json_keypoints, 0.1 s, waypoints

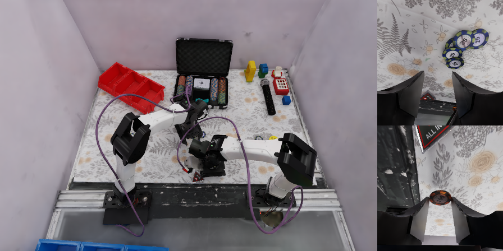R 114 -86 50, -1 4 -100, 99 10 -1, 38. L 259 30 57, 16 2 -99, 37 -93 4, 50. Camera -184 24 935, 51 2 -86, 0 -100 -2
{"right": {"points": [114.8, -90.4, 169.7, 84.8, -88.6, 49.9, 142.6, -82.8, 49.6]}, "left": {"points": [239.4, 27.7, 175.8, 271.8, -2.1, 58.8, 245.8, 62.5, 55.9]}}

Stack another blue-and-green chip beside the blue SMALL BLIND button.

{"right": {"points": [111.8, -92.5, 172.4, 86.5, -87.2, 52.9, 133.3, -80.7, 52.6]}, "left": {"points": [236.3, -9.4, 165.3, 272.6, -34.4, 48.3, 239.3, 27.0, 45.7]}}
